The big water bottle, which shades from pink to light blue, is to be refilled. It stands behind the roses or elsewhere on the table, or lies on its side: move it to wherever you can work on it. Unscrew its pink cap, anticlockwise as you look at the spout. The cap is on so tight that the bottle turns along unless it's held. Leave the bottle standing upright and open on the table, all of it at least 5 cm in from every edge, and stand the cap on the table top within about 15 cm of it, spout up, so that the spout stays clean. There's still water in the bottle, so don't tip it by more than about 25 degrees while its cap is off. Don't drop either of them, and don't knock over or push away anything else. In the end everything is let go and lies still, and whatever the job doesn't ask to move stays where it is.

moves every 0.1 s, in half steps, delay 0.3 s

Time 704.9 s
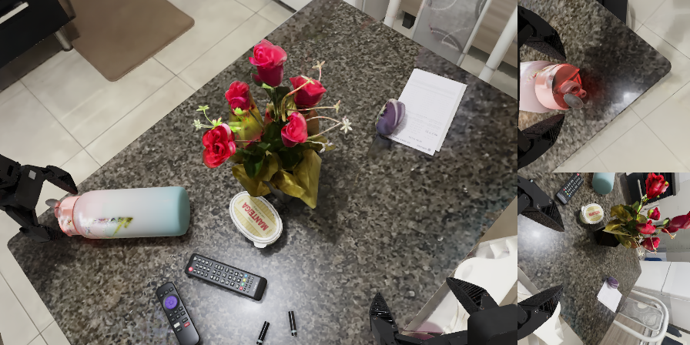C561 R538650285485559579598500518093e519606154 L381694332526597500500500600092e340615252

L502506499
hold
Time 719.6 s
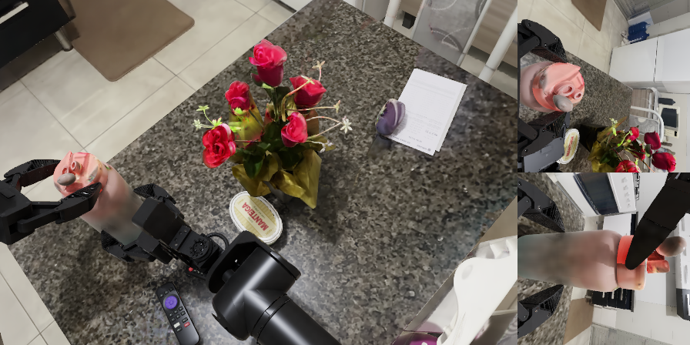C561 R410673328417526550552500586090e524638235 L411644333539554574588500453079e318575243

L504496499500462497490e527544549
L504496499500462497490e533550550
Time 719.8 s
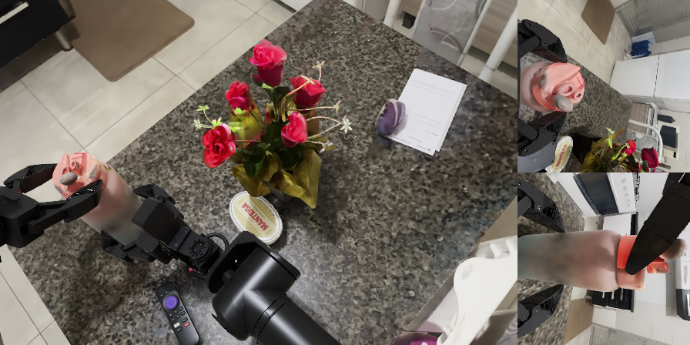C561 R410673327417526550552500586090e524638235 L410644333527554580594501467079e320577248

R502500503e510496510 L504496499500462497490
R502500503e510494510 L506494501500464497490
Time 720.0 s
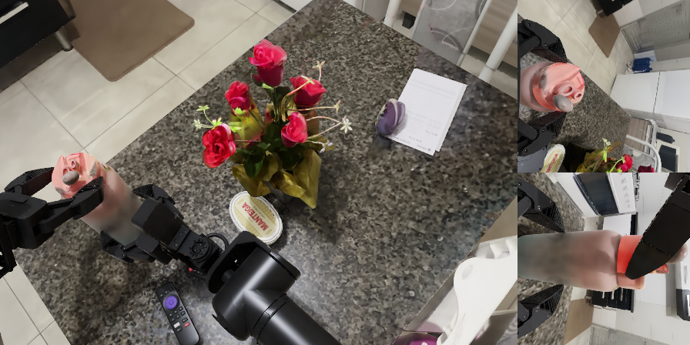C561 R410673327417526550551500586090e524638235 L409644333512554583599501485079e324582254

R502500503 L506496501499462498490
R503500505 L507486503499478498490
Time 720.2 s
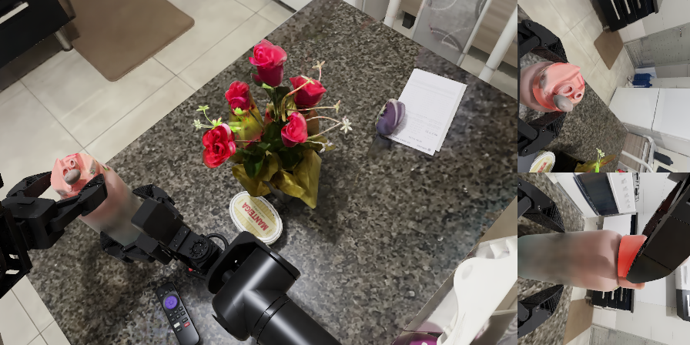C561 R410673327417526550552500586090e525638235 L408644333503554584600501496079e327585259

R502500503 L510476503
L507470503
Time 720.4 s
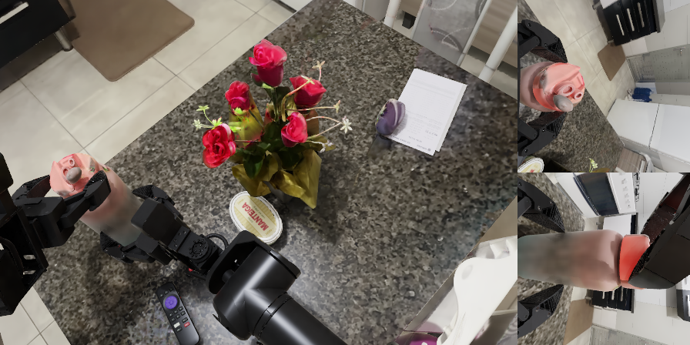C561 R410674327417526550551500586090e525638236 L408643333489554583599501512079e332590265

L507472503e494498492
L507476503e494500492
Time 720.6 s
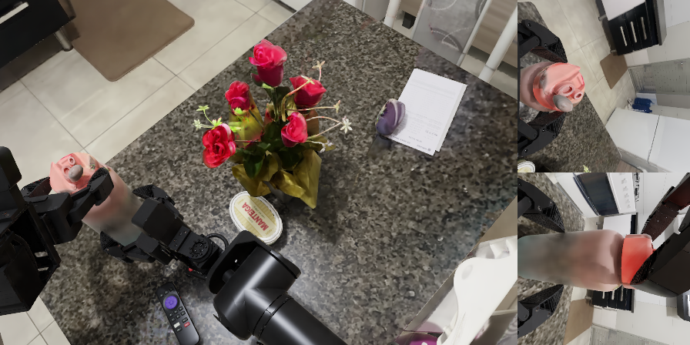C561 R410674327417526550551500586090e525638236 L408642333488555583599501514079e333590266

L505480504
L504482502
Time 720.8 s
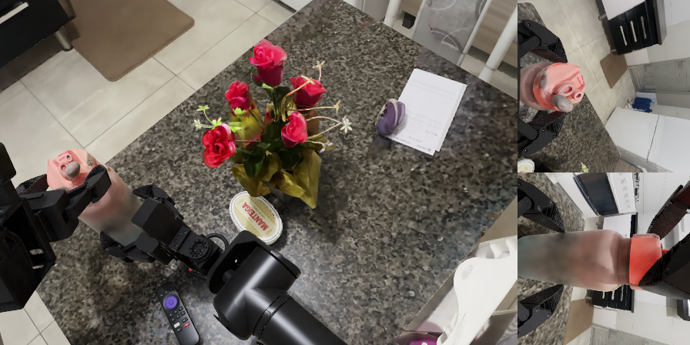C561 R410673327417526550551500586090e525638236 L408639333489555583599500513079e332589266

L504482502
L504484502
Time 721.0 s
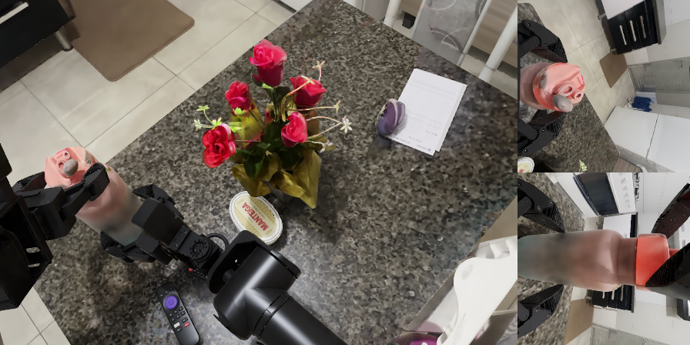C561 R410673327417526550552500586090e525638236 L408638333490555583599500513079e332589266

L504484502
Re507494510 L500488503
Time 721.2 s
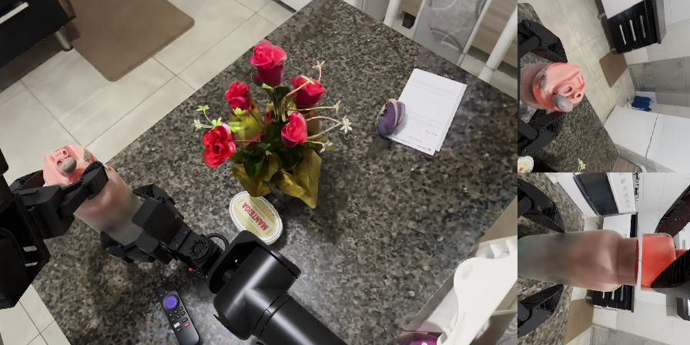C561 R410673327417526550552500586090e525637236 L408637333490555583599500512079e332588266

Re507496510 L499492506
L500496503
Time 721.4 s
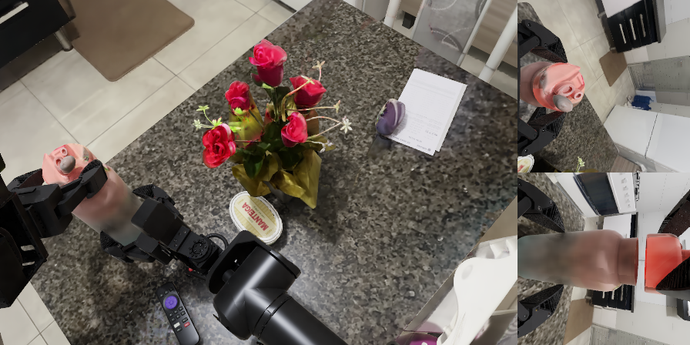C561 R410674327417526550552500586090e525637236 L409636333491555583599499512079e332586267

L500494503e498502497
L500496503e496512491
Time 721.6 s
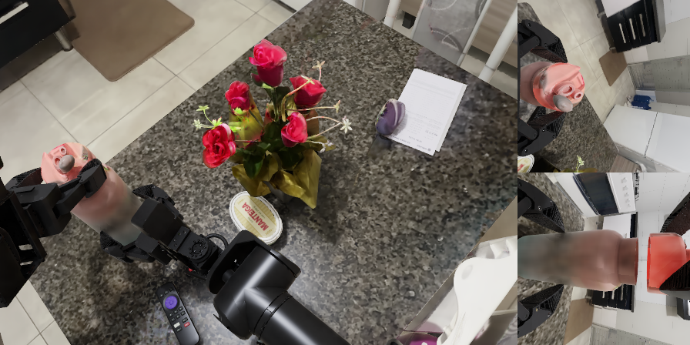C561 R410674327417526550552500586090e526637237 L409635333491555583599499512079e332584268

L500496503e496516488
L498496504e495516489
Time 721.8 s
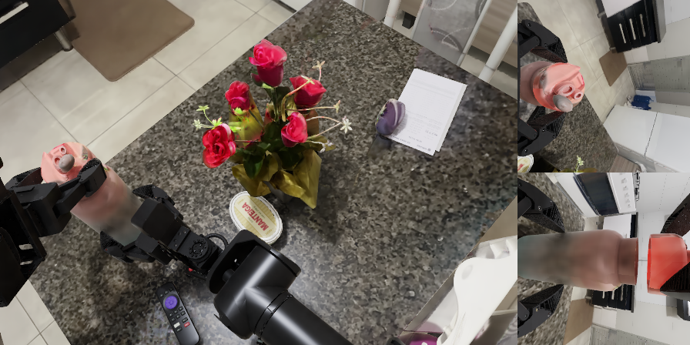C561 R410674327417526550552500586090e526637237 L409635333491555583599499511079e332583268

Le495516489
Le496516488
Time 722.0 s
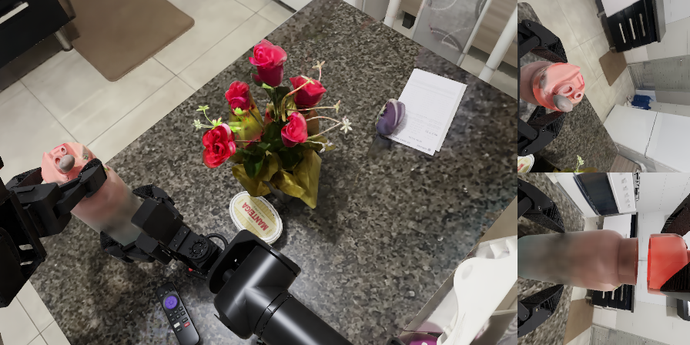C561 R410674327417526550552500586089e526637237 L409635333491555583599499511079e332583269

Le496516488
Le496518488
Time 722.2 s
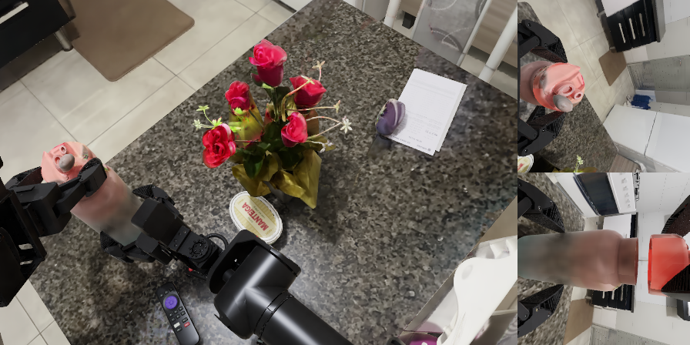C561 R410674327417526550552500586089e526637237 L409635333491555583599499511079e332582269

Le496518488
R501500502500500500514 L479498495500502500490
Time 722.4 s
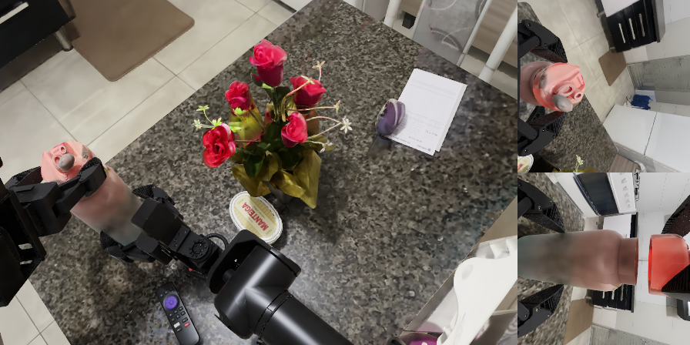C561 R410674327417526550552500586089e526637237 L409635333491555583599499511079e332582269

L458498488
L437496483500504500490
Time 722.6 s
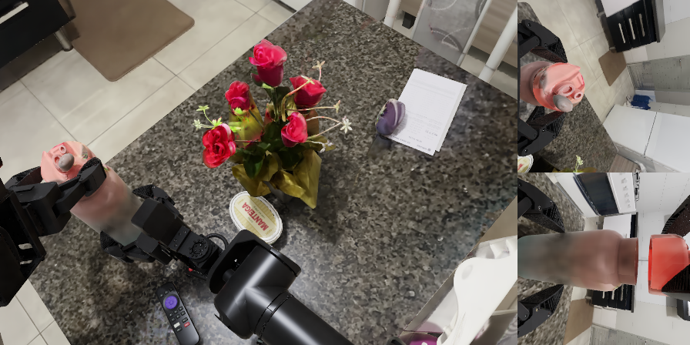C561 R410674327417526550552500586089e526637237 L409635333491555583599499511079e331582268

L430494481500506500490
L438494485
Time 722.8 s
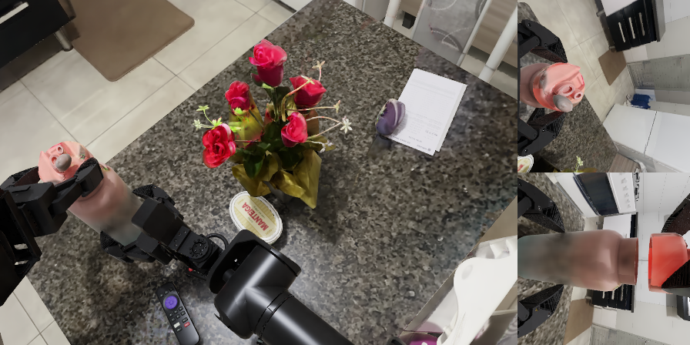C561 R410673327417526550552500586091e526637237 L405635332492555583599499510079e328581263

R510498493 L440504484501502502490
R521494488 L437514483500506500490
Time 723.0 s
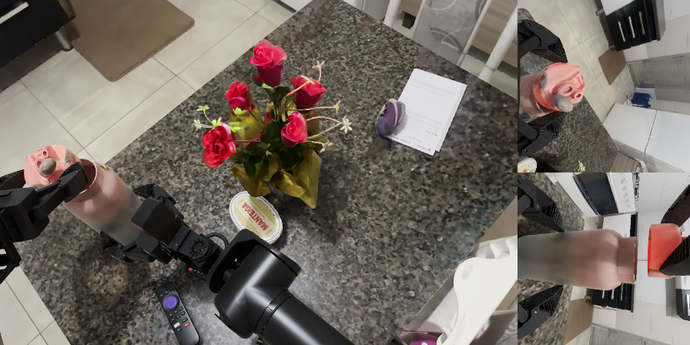C561 R410673327417526550552500586092e526637237 L399634331495555583600499507079e323578255

R520496486 L439518482
R533490477 L448532485498504501490
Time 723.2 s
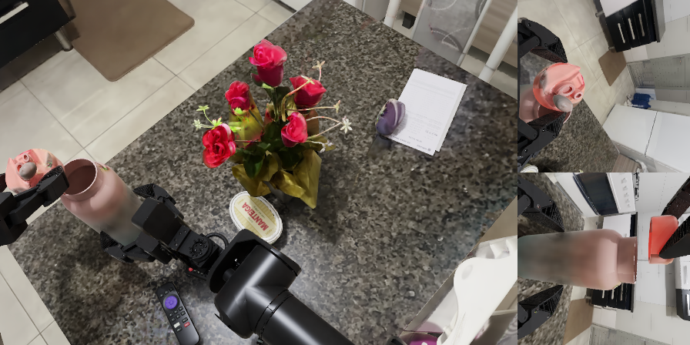C561 R411672327417525550552500586092e528637237 L392635329497554584600498505079e318575243

R546480468 L461550486500508500490
R542484473 L459550487
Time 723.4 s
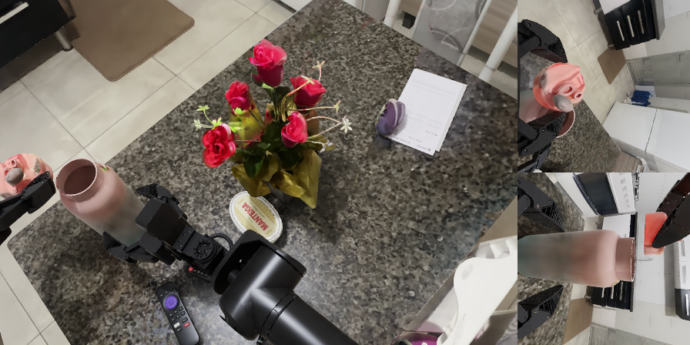C561 R413672326417526550552499586092e530636236 L387636328496555584600499505079e317574237

R539480472 L475558488497502502490
R546474468 L488566494498506501490
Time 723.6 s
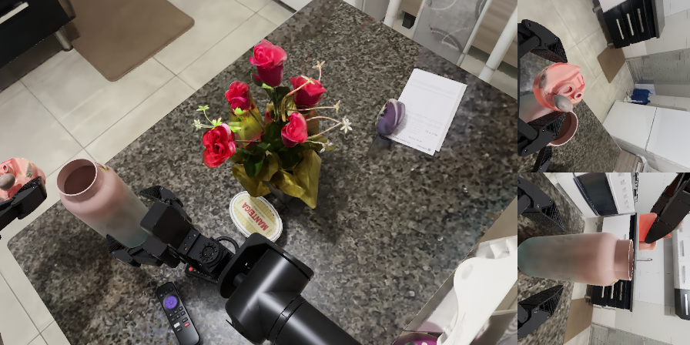C561 R417670324417526550552500586092e534635234 L384640327500554584600498501079e316573231

R553474468 L489578491498506501490
R543478470 L493578493498506501490
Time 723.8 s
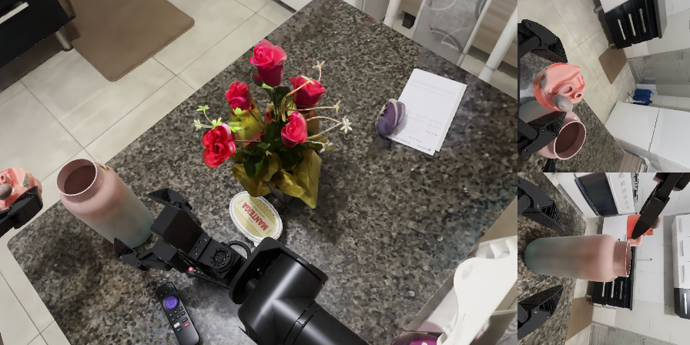C561 R421668321417525550552500586092e539633231 L381644327500554584600499501079e316573230

R538480474 L497582492497506500490
R534480476 L500578493497506500490
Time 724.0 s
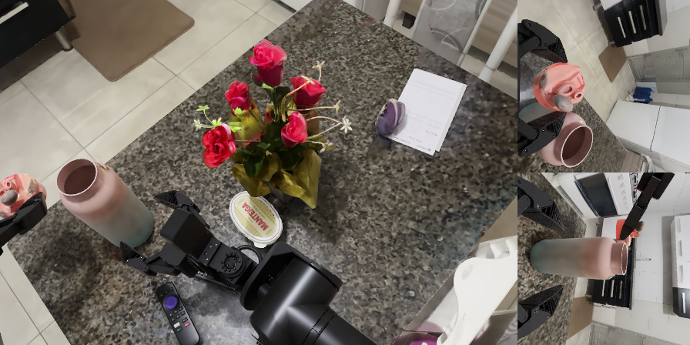C561 R426665318417525550552500586092e543631228 L380651326502553585600499498079e316574231

R520490486 L501580492497506502490
R505498494e501502487 L504580495498506501490
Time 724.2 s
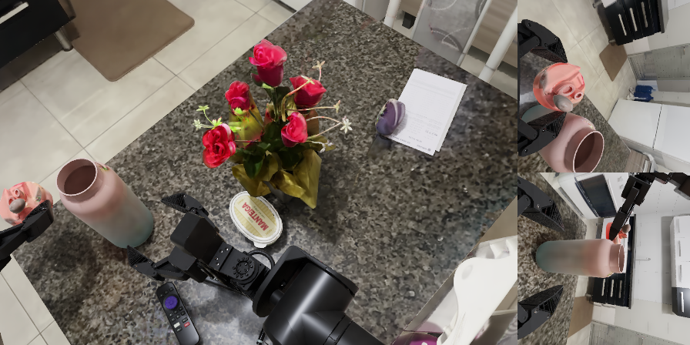C561 R430662316417526550552500586092e548629226 L380658326504553584600498496079e317576234

R499502496e494506492 L504578495498506501490
R497502495 L501580494498506501490e516544523
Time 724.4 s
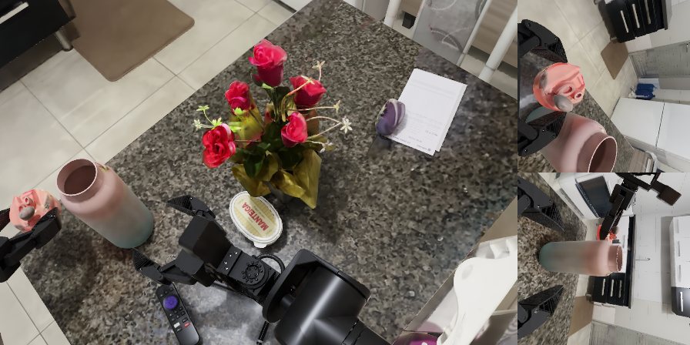C561 R433661314417526550552499586092e550627225 L380666326505554584600499495079e318579238

R498502497 L504580495e518548519
R498502497 L500574497498504501490
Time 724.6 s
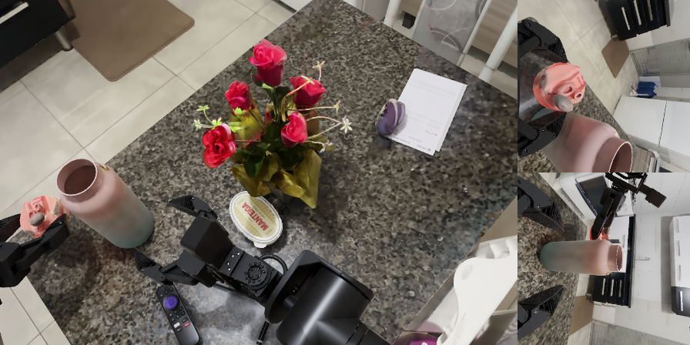C561 R433661314417526550552500585092e550627224 L380673326507554584600499493079e319583242

L503566498
L502556499
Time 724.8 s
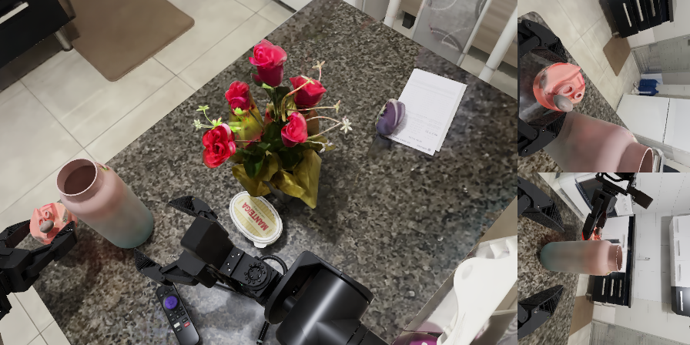C561 R433661314417526550552500585092e550628224 L380681325508554584600499491079e321587244

L504550495
L504538495
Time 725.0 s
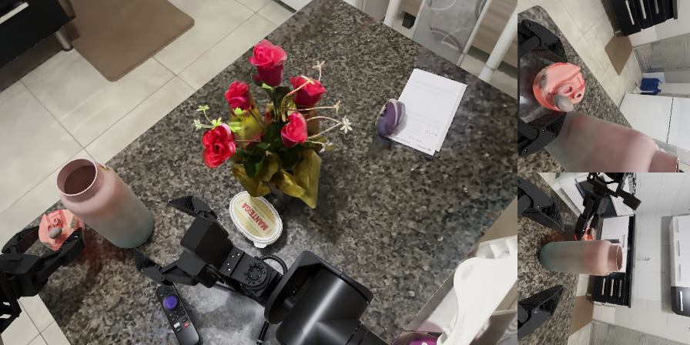C561 R433661314417526550552500586092e550628224 L380689326509554583599499490079e323592247

L502530496
L503526498
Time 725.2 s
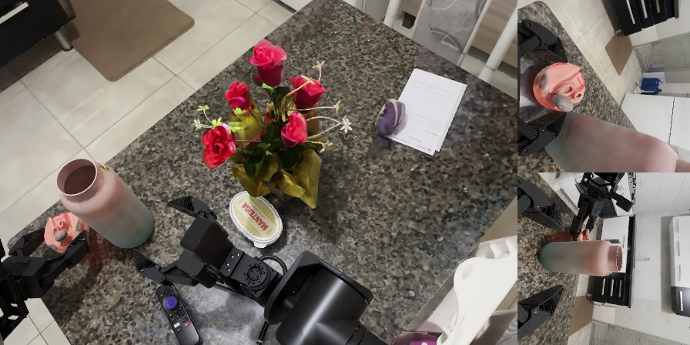C561 R433661314417526550552500586092e550628224 L380692326509554583599499490079e325594248

L503524498
L503520498
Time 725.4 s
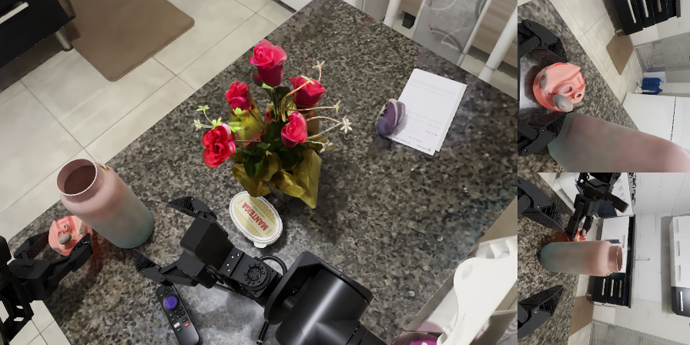C561 R433661314417526550552500586092e550628224 L380696325509554583599499490079e326596249

L503516498
L503512498
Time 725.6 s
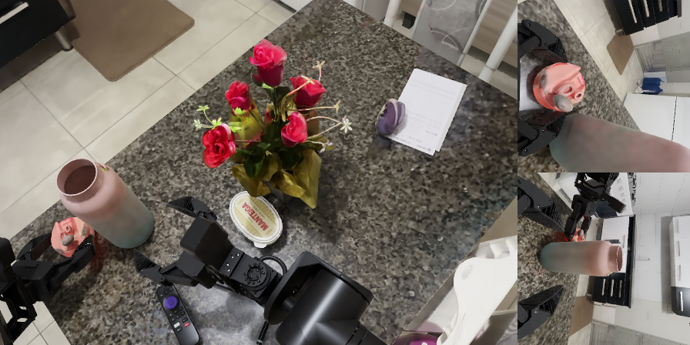C561 R433661314417526550552500586092e550628224 L380698325509554583599499490079e327598250

L503510498
L503512498
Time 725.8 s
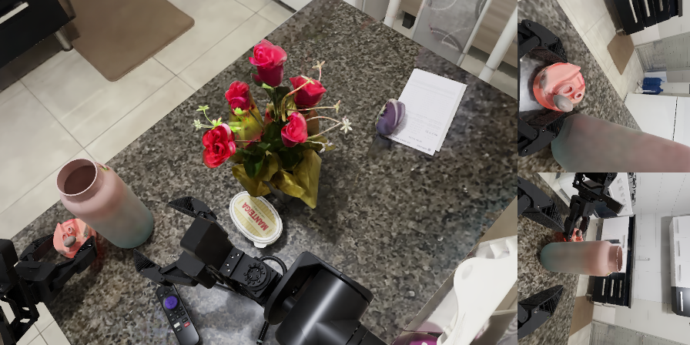C561 R433661314417526550552500586092e550628224 L380699325509555583599499490079e327599250

L503512498
L502510496
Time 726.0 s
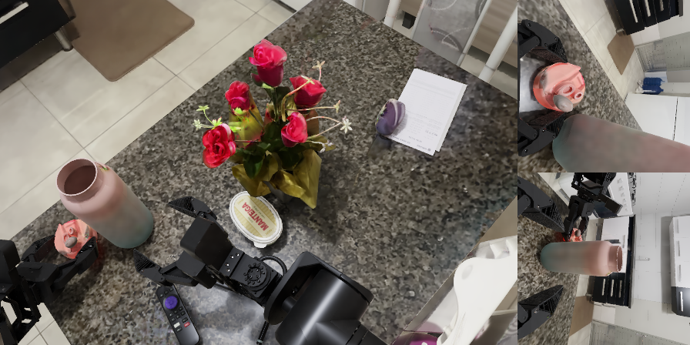C561 R433661314417526550552500586092e550628224 L380700325509555583599499490079e328599250

L502506499
hold
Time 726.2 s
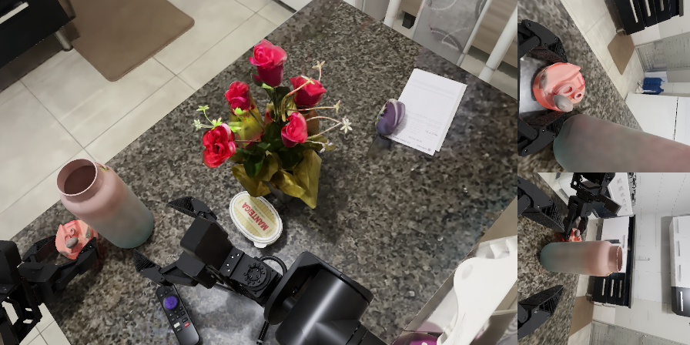C561 R433661314417526550552500586092e550628224 L380701325509555583599499490079e328600250

hold
hold
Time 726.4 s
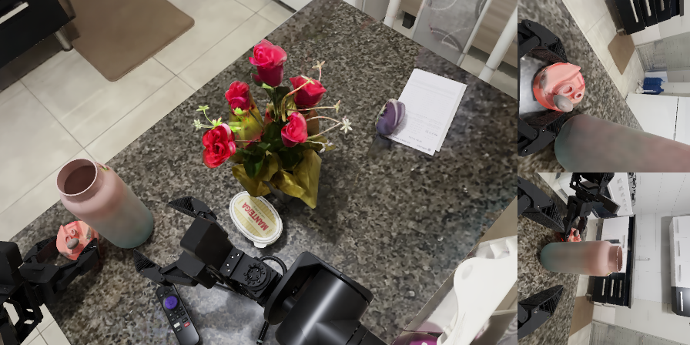C561 R433661314417526550552500586092e550628224 L380701325509554583599499490079e328600251

hold
hold
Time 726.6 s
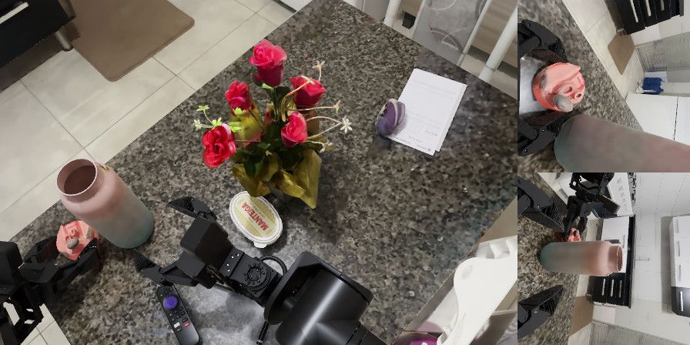C561 R433661314417526550552500586092e550628224 L380701325509554583599499490079e328600251

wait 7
L502502499500502500514
L502502499500502500514
L500502497500500500513
L500502497499500498507
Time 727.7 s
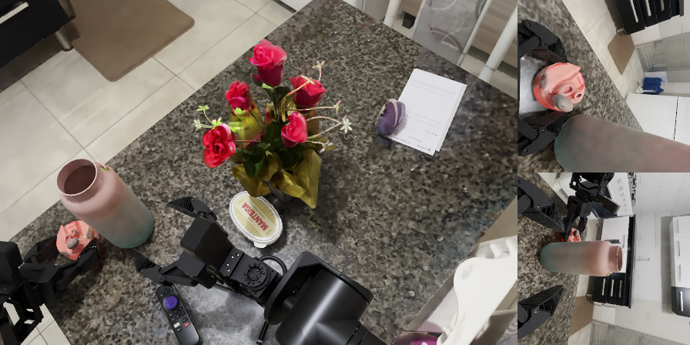C561 R433661314417526550552500586092e550628224 L380701325510554583599499489079e328600251

hold
hold
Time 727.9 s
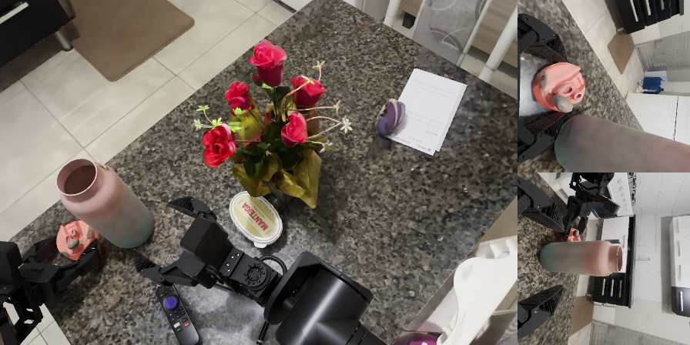C561 R433661314417526550552500586092e550628224 L380701325510555583599499489092e329600251

hold
hold
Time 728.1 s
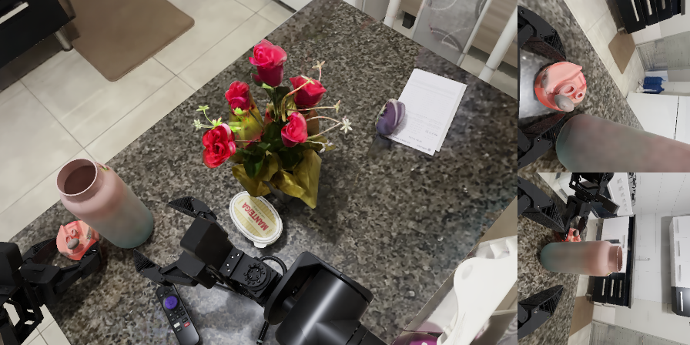C561 R433661314417526550552500586092e550628224 L381702325510555583599499489092e328600250

L499488496
L499480488
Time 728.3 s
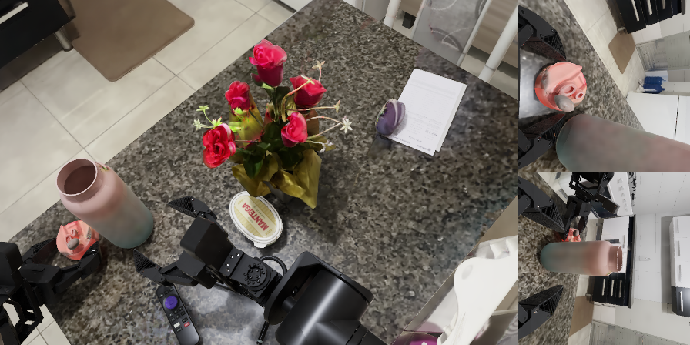C561 R433661314417526550552500586092e550628224 L380701325510555583599499489092e328600250

L498466477
L497458468
L495446457
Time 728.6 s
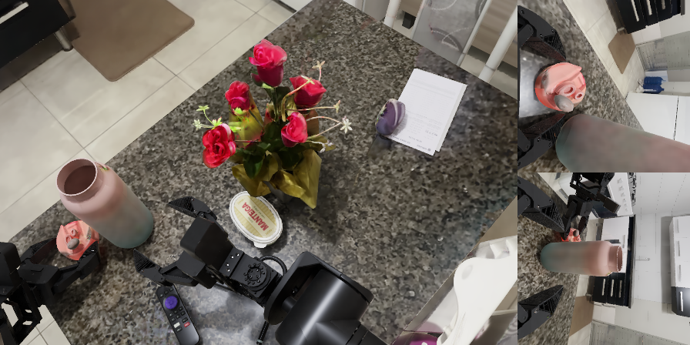C561 R433661314417526550552500586092e550628224 L380699323510554583599499489092e327598249

L494436450
L493434449
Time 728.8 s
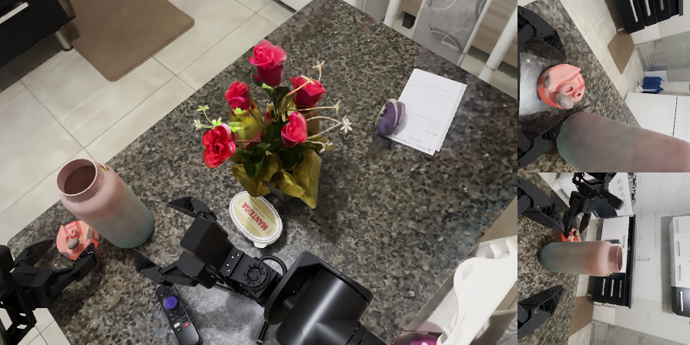C561 R433661314417526550552500586092e550628224 L380695321510555583599499489092e325596247

L493436449
L493446456
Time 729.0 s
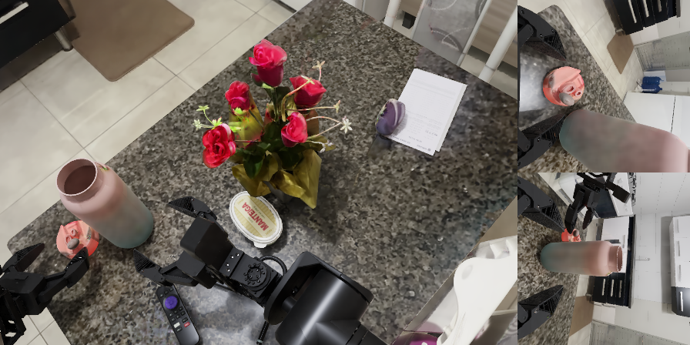C561 R433661314417526550552500586092e550628224 L379689316510554583599499489092e322591243

L495454462
L498474480
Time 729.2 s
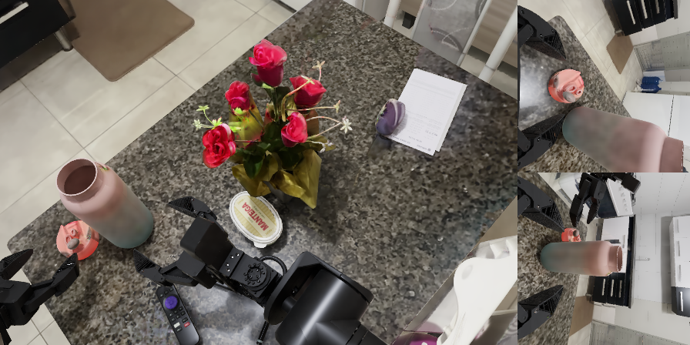C561 R433661314417526550552500586092e550628224 L379682311510554583599499489092e319586239

L499490491
hold
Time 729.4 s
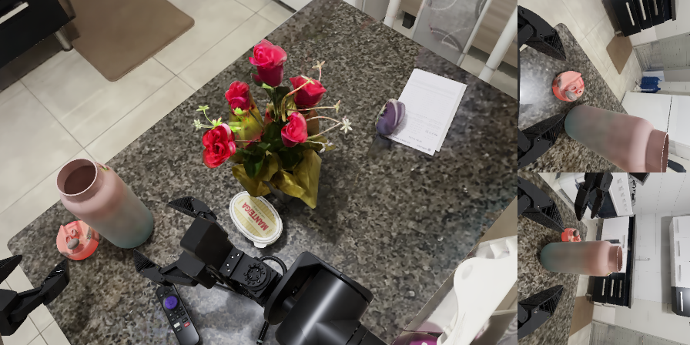C561 R433661314417526550552500586092e550628224 L378677307510555583599499489092e318582234

hold
hold
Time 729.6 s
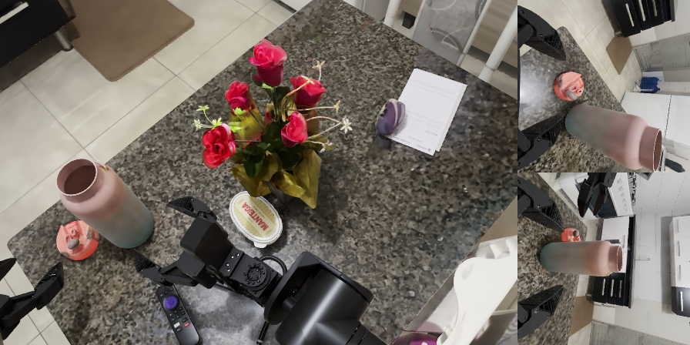C561 R433661314417526550552500586092e550628224 L378677307510555583599499489092e317581233

hold
hold
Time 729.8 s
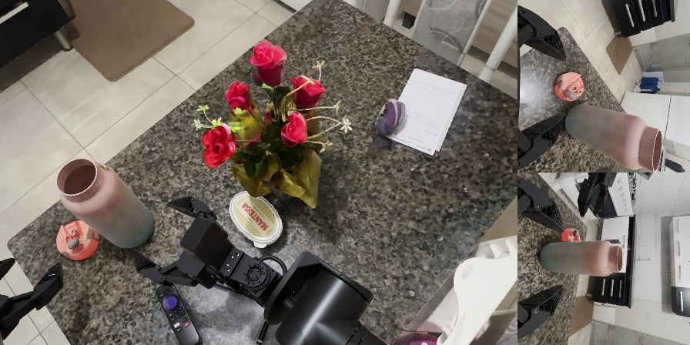C561 R433661314417526550552500586092e550628224 L378676307510555583599499489092e317581233

hold
hold
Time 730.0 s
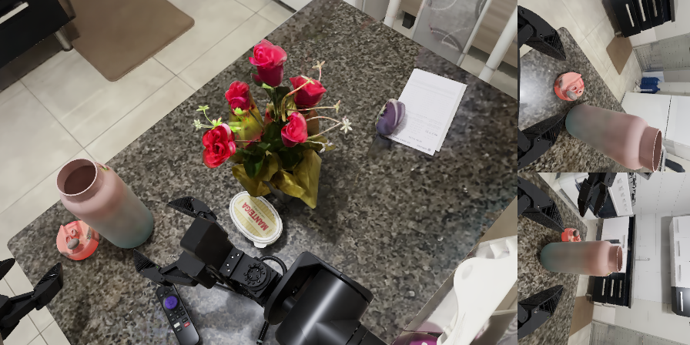C561 R433661314417526550552500586092e550628224 L378677306510555583599499489092e317581233

hold
hold
